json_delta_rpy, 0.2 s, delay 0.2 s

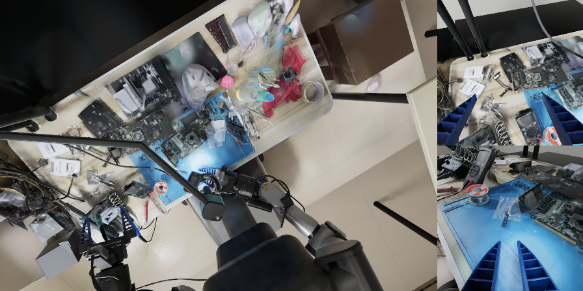R 205 24 20, 60 69 -41, 76 -65 0, 25. L 342 314 262, 78 -23 -59, -27 -96 2, 102. Camera 582 -104 1003, -30 0 -95, -49 -86 15

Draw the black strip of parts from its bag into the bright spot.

{"right": {"position": {"x": 0.3, "y": 5.4, "z": -0.6}, "rotation": {"roll": -0.1, "pitch": -0.1, "yaw": 0.3}, "grip": 0.23}}
